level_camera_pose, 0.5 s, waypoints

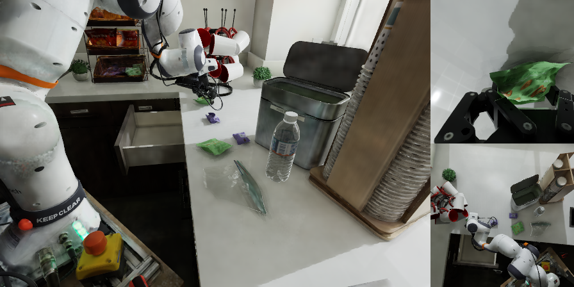R -34 403 1015, 21 94 27, -80 0 61, 71. Camera 411, 1 54 84, 100 -2 0
R492601504521594527420500561071

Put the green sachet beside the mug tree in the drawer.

R491598502521594527420500561030
